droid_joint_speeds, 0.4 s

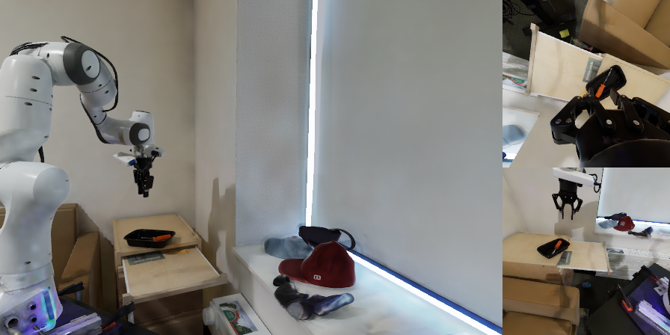R joints 10 9 9 -121 5 136 30, 561 199 279, 7 11 -99, 30 94 13, 44. Camera -376 -806 558, 88 45 -12, 46 -89 1

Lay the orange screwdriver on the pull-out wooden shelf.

[0.22, 0.71, -0.19, 0.44, -0.16, 0.44, 0.68, 0.51]
